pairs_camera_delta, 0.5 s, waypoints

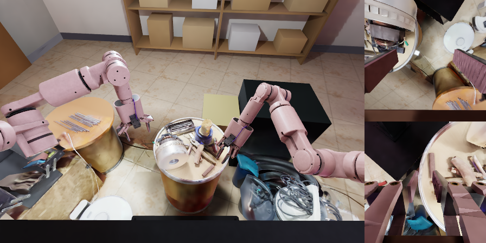R 171 160 756, -32 80 51, -65 -58 50, 25. L -180 59 727, 5 70 71, -87 38 -31, 81. Base. Camera 778, -1 -65 -76

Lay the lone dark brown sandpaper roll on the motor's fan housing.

R: grip=+1 | L: position x=+0 y=+0 z=+0 grip=-1 | base forward=+0 left=+0 turn_left=+2.8
